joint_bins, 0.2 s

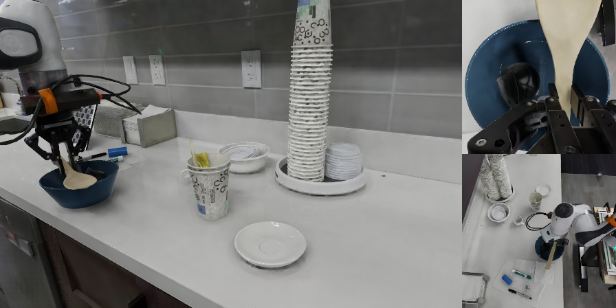R joints -15 -7 33 -143 4 137 -60, 436 139 94, 0 -1 -100, -97 24 0, 19. Camera 133 -573 341, 75 58 -33, 59 -80 -6

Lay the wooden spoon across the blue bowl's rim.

128 129 127 128 128 128 128 1
